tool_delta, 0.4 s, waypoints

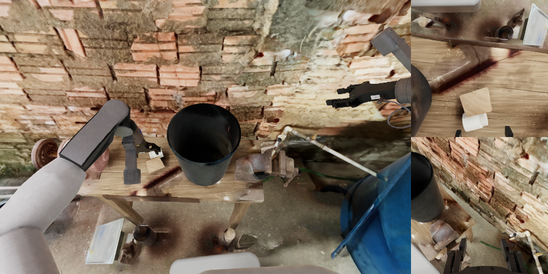R 373 451 428, -48 71 51, 73 0 68, 54. L -224 725 395, 2 99 15, -99 4 -11, 70. Camera 837, 0 84 54, 100 0 0

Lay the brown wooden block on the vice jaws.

R500500500500500500501 L491493518495523465500
